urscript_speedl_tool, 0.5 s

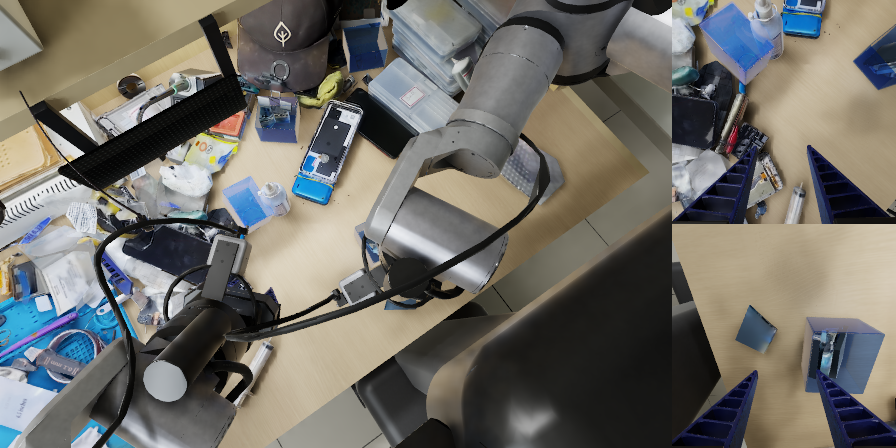R 109 647 108, 1 100 1, -49 0 87, 59. L -128 611 68, 10 87 49, 98 0 -20, 51. Camera 732, 0 96 27, 100 0 0

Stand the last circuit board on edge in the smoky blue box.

speedl(in_tool([0.010, -0.044, 0.018, 0.05, 0.23, -1.11]), a=5) # right
rq_move(106) # right
speedl(in_tool([0.000, 0.000, 0.000, 0.00, 0.00, 0.00]), a=5) # left
rq_move(130) # left
